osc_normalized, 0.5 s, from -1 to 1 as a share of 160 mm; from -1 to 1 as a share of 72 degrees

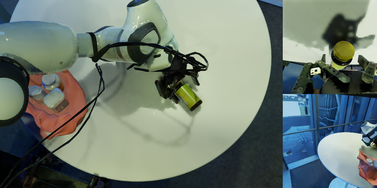R 571 -286 24, -35 -61 -71, 87 -50 0, 88. Camera 260 -244 1025, 25 9 -96, 35 -94 0

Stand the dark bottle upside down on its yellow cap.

[-0.014, -0.015, 0.056, 0.351, -0.200, 0.001, -1.00]
